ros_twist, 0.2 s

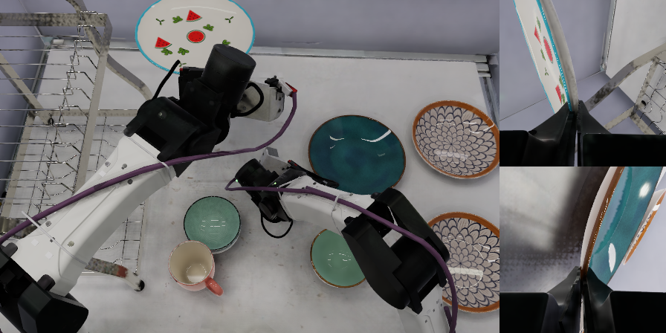R 375 -148 33, 62 -54 -56, 48 -30 83, 2. L 443 122 317, 85 2 -53, -53 0 -85, 3. Camera -9 25 908, 43 0 -90, 3 -100 1

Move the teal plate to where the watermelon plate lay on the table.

right_twist: {linear: {x: 0.000, y: -0.005, z: 0.002}, angular: {x: -0.01, y: 0.02, z: 0.00}}
right_gripper: {position: 0.000}
left_twist: {linear: {x: 0.000, y: 0.000, z: 0.000}, angular: {x: 0.00, y: 0.00, z: 0.00}}
left_gripper: {position: 0.000}
